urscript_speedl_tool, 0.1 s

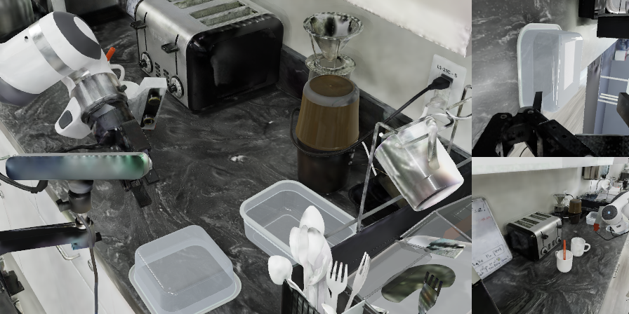R -138 653 786, 49 47 -74, 27 -88 -39, 78. Camera 761, 0 59 80, 100 0 0

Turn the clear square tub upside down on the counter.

halt
